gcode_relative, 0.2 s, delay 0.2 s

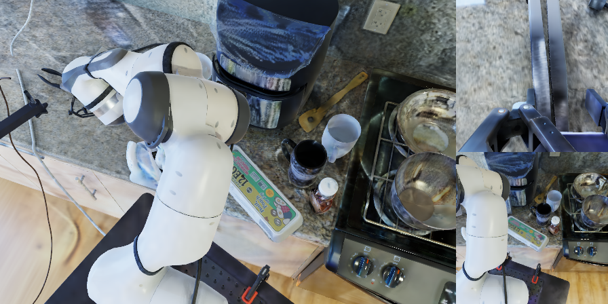R 343 582 -12, -9 64 -76, 99 14 0, 58. Camera 9 -141 1040, 35 25 -90, 59 -81 0

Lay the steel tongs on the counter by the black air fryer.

G91 G1 X-0.4 Y0.3 Z-0.4 A-0.1 B0.0 C0.0 S57.1
